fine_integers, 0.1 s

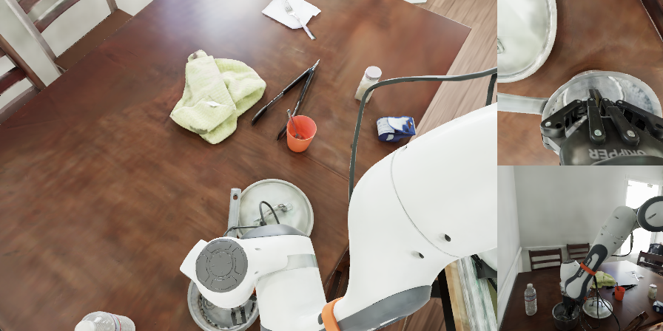R 575 142 31, -3 -2 -100, -29 96 -1, 8. Camera 539 233 825, 4 -46 -89, -100 -8 0
57506,14206,3083,4576,-30783,241,774

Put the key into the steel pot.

57661,14543,2849,4471,-31007,-2,1837
